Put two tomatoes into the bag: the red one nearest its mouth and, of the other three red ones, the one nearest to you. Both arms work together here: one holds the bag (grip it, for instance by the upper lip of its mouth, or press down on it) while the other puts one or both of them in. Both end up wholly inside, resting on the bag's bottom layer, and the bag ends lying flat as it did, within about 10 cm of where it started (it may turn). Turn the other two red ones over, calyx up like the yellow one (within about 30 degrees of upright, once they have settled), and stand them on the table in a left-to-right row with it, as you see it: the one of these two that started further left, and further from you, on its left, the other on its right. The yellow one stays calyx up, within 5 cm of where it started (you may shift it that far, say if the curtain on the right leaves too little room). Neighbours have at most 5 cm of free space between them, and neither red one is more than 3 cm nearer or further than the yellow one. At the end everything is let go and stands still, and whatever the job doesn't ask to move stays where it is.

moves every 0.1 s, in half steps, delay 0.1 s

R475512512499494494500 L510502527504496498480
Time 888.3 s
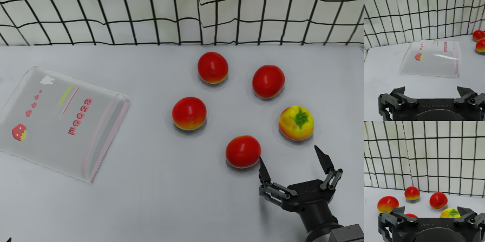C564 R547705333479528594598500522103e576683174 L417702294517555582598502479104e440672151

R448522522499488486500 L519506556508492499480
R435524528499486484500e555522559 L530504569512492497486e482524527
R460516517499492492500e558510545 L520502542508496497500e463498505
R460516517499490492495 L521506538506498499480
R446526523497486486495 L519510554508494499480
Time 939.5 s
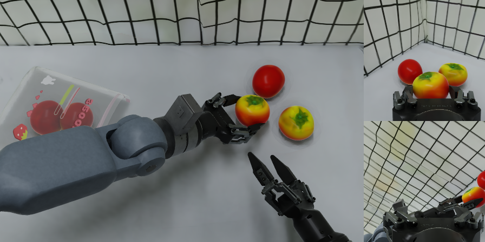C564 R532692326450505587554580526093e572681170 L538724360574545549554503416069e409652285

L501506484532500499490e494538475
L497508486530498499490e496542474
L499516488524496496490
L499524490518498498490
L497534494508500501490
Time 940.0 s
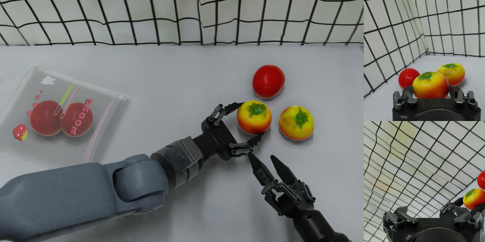C564 R532692326450505587554580526093e572681170 L539725357575530560555522420069e408659281

L494532501
L496518504
L498512500
L498506500500500500520
L498504500500500500520
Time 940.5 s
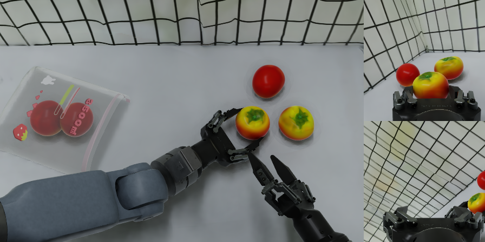C564 R532692326450505587554580526093e572681170 L538729357575528560555524420071e410661280

L498506500500500502516
L496506500500498502505
L498504500
hold
hold
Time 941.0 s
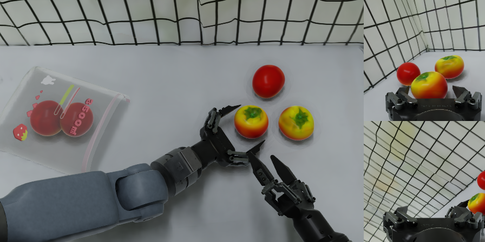C564 R532692326450505587554580526093e572681170 L538729357574529561556525421088e409661279

L479488482
L459478466
L453462464496498500500
L461448462494498497500e441480465
L474426472488494495500e447482465
L480420480481488492500
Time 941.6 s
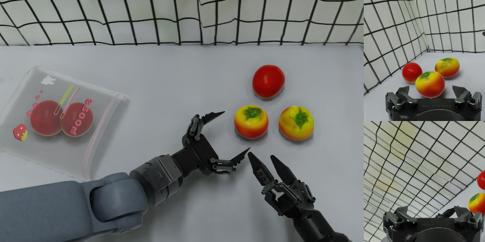C564 R532692326450505587554580526093e572681170 L528722350573532561557521421088e399657274

L504432502479486490505
L514460525477484492505
L524492546476484494500
L529510561476484494500
L518514552484486497500e539526515
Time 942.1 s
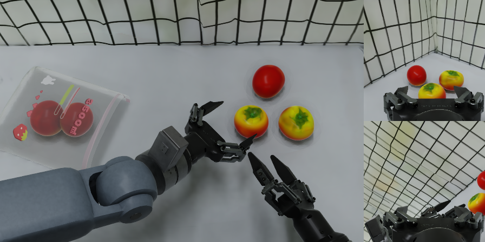C564 R532692326450505587554580526093e572681170 L531714355566542562569497428092e399657275

L514514551486486497500e537528511
L516524548480486496500
L516518550482488496500
L503510534492492499500
L504506528494494499500
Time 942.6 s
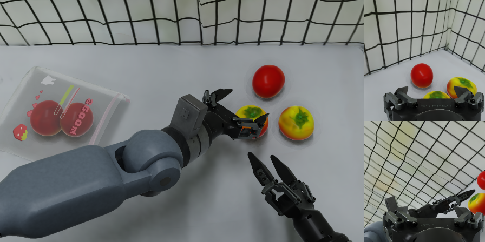C564 R532692326450505587554580526093e572681170 L536718365562549562575486436092e409661279

L506508529490492499500
L507504531492492497500
L504504526494494499500e520512502
L500506520494496499500
L503506514496496498500
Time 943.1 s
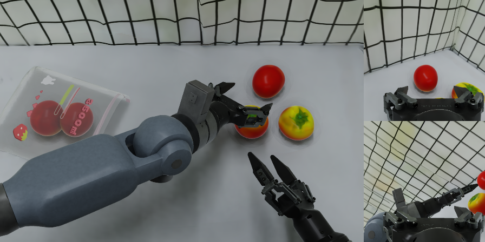C564 R532692326450505587554580526093e572681170 L538720370560552561578481440092e414663281

L501508514496496500500
L503506512496496500500
L501502516496496500500
L499502514
L497500510
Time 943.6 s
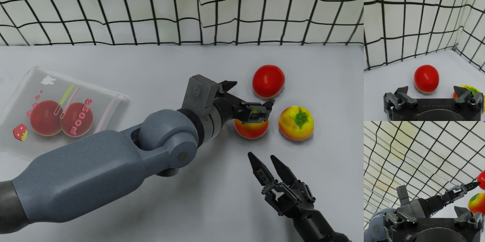C564 R532692326450505587554580526093e572681170 L539722372559554560579478442092e417664282

L497498506
L497496506
L497496506
L498498504
hold
hold
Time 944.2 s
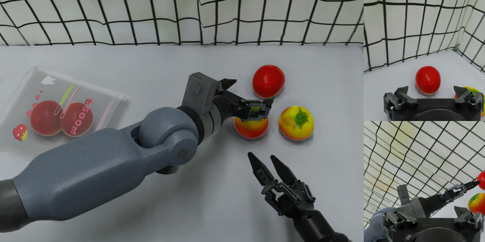C564 R532692326450505587554580526093e572681170 L539721373559554560579478443092e419664283

L515514517498498500500
L531530535
L535536541500498500495
L524538544500496500495
L510526527
L508522521
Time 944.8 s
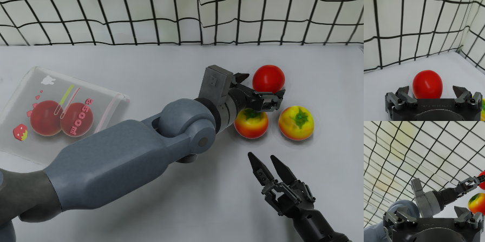C564 R532692326450505587554580526093e572681170 L547728381558554561580477444088e429666286

L514524521
L515518513
L499510506500500502464
L496504502500500502464
L500500500500500500474
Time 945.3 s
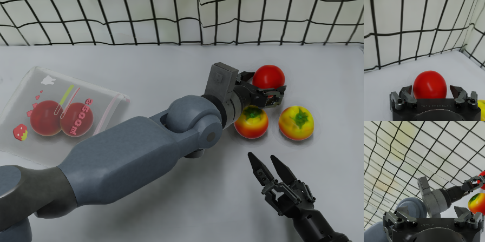C564 R532692326450505587554580526093e572681170 L549731384558554561580477444072e433666287

L500502500500500500486
L500502500500500500487
L500502500500500500487
L500472498
L500442498
L504446502
L508474501
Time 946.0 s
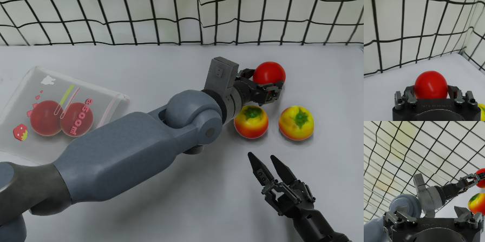C564 R532692326450505587554580526093e572681170 L548725384557555561580477445065e431664287

hold
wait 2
L488470475503512494490
L476442454507524489490
L464428451509526487490
L475424444509528485490
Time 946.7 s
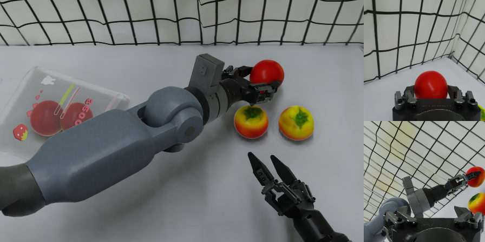C564 R532692326450505587554580526093e572681170 L544717378567550556572475436065e421662285

L475430438509528485490e427488466
L469440437507526485490e431492460
L470454435505524486490
L471462439507522489490
L478472452507516491490
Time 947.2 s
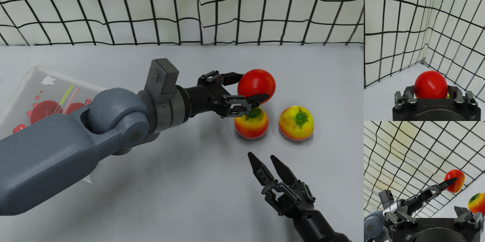C564 R532692326450505587554580526093e572681170 L535701361585535539550472418065e402657277

L478478452505516490490
L477478444505518490490
L472482453505516492490
L486490471503510494490e486506481
L490492479502508496490e491510483
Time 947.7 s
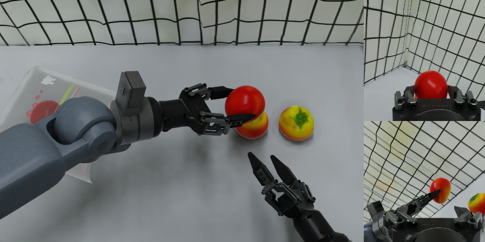C564 R532692326450505587554580526093e572681170 L530697350592528529536472411065e393655271

L490488475502508496490
L486488479502506496490
L492490479502506496490
L493492485502506496490
L493492487502504496490
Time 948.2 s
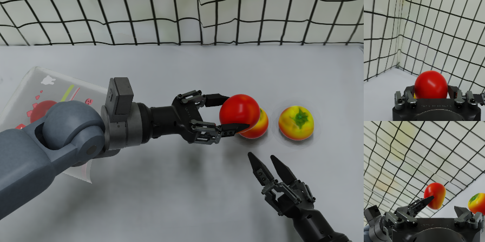C564 R532692326450505587554580526093e572681170 L527695345594525524530472409065e391655268

L493496491500504498490
L495496490
L495494492502502498490
L493494491502504498490
L497496494
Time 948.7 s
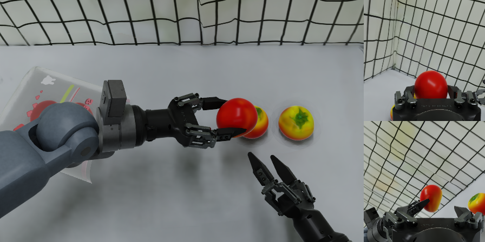C564 R532692326450505587554580526093e572681170 L526693342595523521527473408065e390655266

L498500500543510508490
L498500502585520517490
L498498500593522520490e500504498
L498496504595522518490e503512494
L500496502593522518490
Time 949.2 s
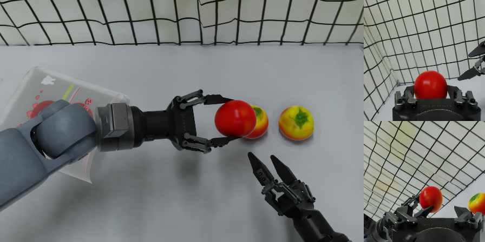C564 R532692326450505587554580526093e572681170 L525694341595523520509542410065e389654266

L500498502593522518490
L502494500595522518490
L500496502595522518490e505520490
L500494498593524518490e505524486
L502496500593522518490
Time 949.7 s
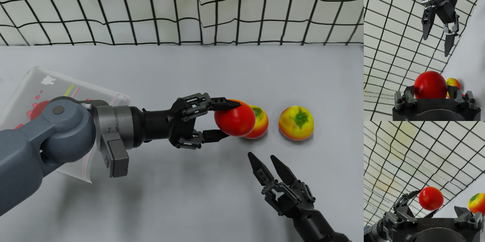C564 R532692326450505587554580526093e572681170 L525694342595523519481596479065e390656265

L502496502593522518490
L502494500595522518490
L502494500595522518490
L502496498593524518490
L502496500593524520490
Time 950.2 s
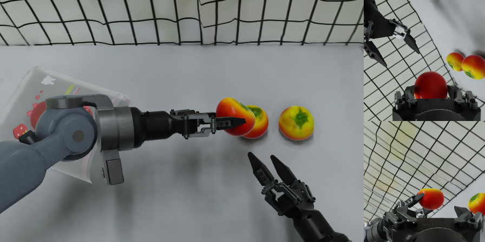C564 R532692326450505587554580526093e572681170 L526694342595523520470569566065e390656265

L498498502595522520490e498494502
L498496500595522518490e498498500
L500494500593522518490
L502498498551514510490
L500494500512502501490
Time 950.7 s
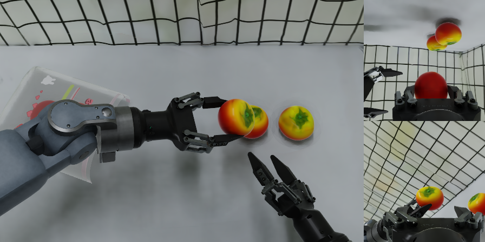C564 R532692326450505587554580526093e572681170 L526693342595523520480498598065e389654266

hold
hold
hold
hold
R486500527502500504500
R471502552501502510500
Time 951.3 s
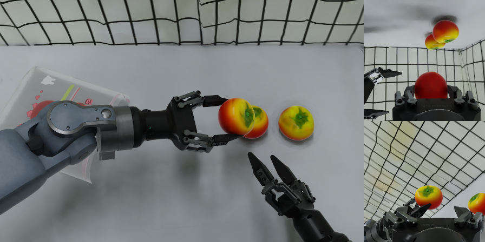C564 R531691327450504587553580527093e572682172 L525693342595523520480497598065e389654266

R474502544501502508500e526526544
R474502544499502508500e540522548
R467504553499502510500
R474500540501502508500
R481502534e534514543
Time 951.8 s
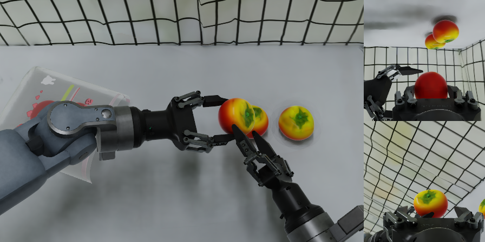C564 R524691340452499588547584526093e575689184 L525693342595523520480497598065e389654266

R478502540e549514554
R482500525500498500460
R493502507500498502460
R500502502500500500470
R498498502502500500479
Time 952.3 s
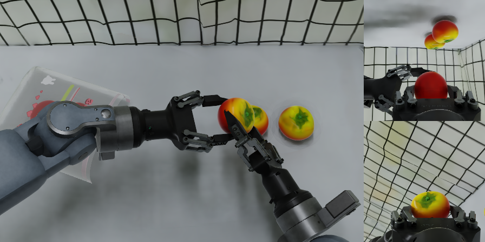C564 R521692345452500588547585526074e579692190 L525693342595523521479497598065e389654266

R498498500500500500479
R498498500500500500479
L502500500500502500529
L502500500500502500529
L502500502500500500522
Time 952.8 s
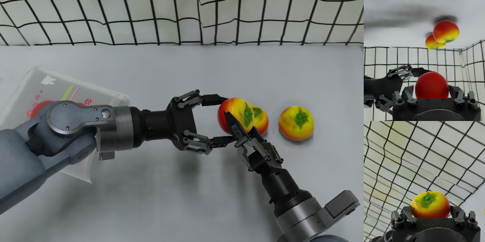C564 R521692345452500588547585526074e579692190 L526693341595523519481497598087e389654266

L497500506500498502506
L498500504
hold
hold
R528512506493508491490 L472492494
R557524515488516481490 L443486489
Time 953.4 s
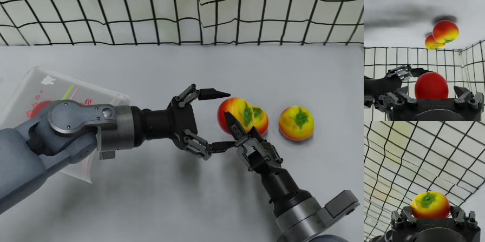C564 R523693345454503589549584523074e580691190 L524693341595523520480498598093e388653265

R549516510491512485490e536490503 L448486495
R549516508489512485490e542488506 L457478492
R559526511486516479490 L449472486
R545514510489512483490 L454478494
R545514510489512485490 L470462493
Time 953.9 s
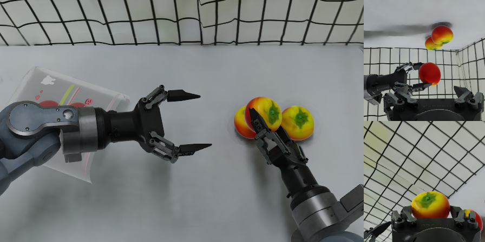C564 R537699348468519593564576506074e585690191 L509689339595524521479497598093e380647258

R557518513488516481490e521498516 L473442492
R551514512491514483490e523498516 L474442496
R549514512491514483490 L490470497
R561524515486516481490 L500492496
R545514512489512485490 Le502510496
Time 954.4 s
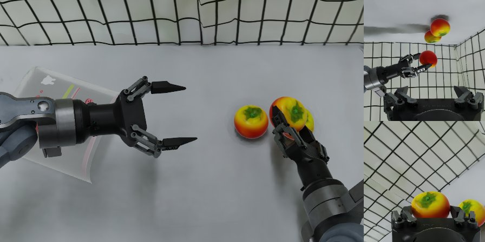C564 R551705351486534593576564488074e587691195 L505680338595523520480497598093e376643254

R551512514491514483490 Le502510496
R561522513486516481490
R545518512489512485490
R549516514489514485490
R561526513486518481490e506508541
